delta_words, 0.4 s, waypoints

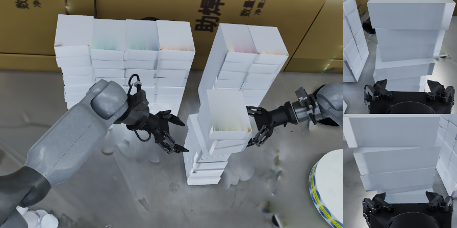R 314 825 569, -82 57 -9, -11 0 99, 89. L 167 823 535, 81 57 9, 11 0 -99, 89. Camera 1010, 12 79 60, 99 -15 0

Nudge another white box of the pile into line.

R left 17 down 1 tipaway 0 L right 21 down 1 away 10 tipaway 0
